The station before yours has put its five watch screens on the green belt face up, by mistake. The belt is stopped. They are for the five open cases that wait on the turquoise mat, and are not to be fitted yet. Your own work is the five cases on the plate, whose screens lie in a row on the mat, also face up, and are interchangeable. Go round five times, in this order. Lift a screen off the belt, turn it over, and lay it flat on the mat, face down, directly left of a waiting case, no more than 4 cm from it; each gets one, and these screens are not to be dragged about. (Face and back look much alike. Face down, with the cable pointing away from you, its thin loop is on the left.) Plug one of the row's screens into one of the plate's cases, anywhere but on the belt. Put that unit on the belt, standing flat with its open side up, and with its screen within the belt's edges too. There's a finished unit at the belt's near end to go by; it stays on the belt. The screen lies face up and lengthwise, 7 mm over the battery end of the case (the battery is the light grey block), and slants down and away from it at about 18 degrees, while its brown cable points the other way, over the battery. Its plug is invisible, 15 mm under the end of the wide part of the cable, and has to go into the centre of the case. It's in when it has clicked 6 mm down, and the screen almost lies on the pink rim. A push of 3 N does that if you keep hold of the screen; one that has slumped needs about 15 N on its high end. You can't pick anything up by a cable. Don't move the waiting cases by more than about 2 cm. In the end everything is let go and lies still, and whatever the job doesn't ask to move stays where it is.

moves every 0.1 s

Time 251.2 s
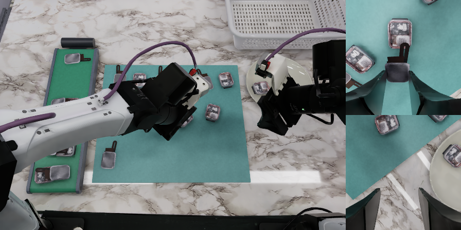C566 R554653317449579533559505580058 L499667316534588533570499429034

R508494502505498500500 L516498504503500497490
R505494503505498500500 L514495503503500497490
R504494504506498501500 L513493503503500497490
R502493505506498501500 L512492502503501498490
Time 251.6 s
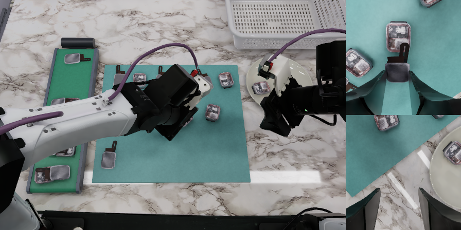C566 R556653317449579532559505581058 L500668316535588533570499429034

R502493505506498501500 L511492502503501498490
R502494505506498500500 L511492502503501498490
R502494505506499500500 L511492502503501498490
R502494504505499500500 L510492502503500498490
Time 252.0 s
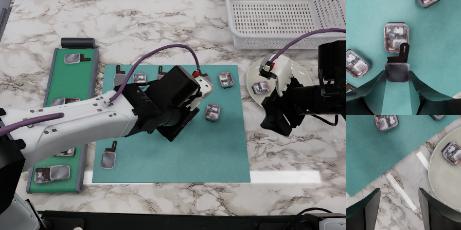C566 R556653317448579533558504581058 L501668316535587534570500428034

R501496504504499500500 L508492503503500498490
R500499503 L505493504
R500501503 L502496504
R500501502 L501497502
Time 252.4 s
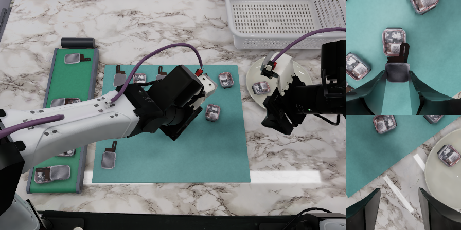C566 R556651318448577536557501582058 L503667316536586536570500428034

hold
hold
R500502499
R500502499
R500502499
R500502499
R500502499
R500502499
R500502499
R500502499
R500502499
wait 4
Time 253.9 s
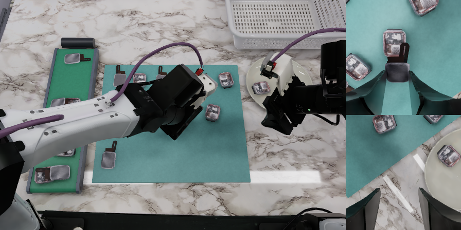C566 R556652318448578535557501582058 L504666317537586536570500428034

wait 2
L499500502
L500500504
L500499506
L501499507
L500501505
L498504504
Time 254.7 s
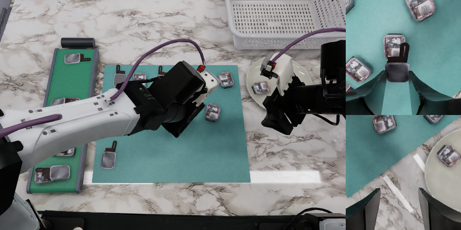C566 R556652318448578535557501582058 L505664318538585537570500428034

L496506502498500502490
L496507502498500502490
L496506502498500502490
L496506502
